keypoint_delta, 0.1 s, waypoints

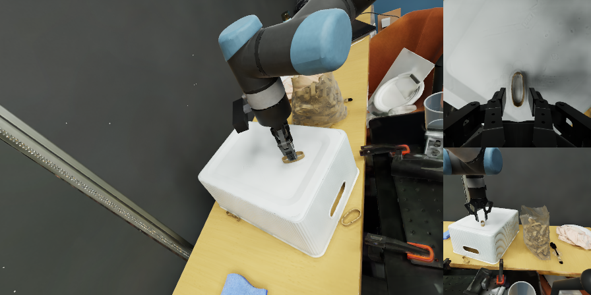R -19 382 396, 0 100 0, 5 0 100, 32. Camera 577, -31 57 76, 88 48 0

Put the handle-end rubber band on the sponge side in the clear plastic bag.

R499504500502500504501500495
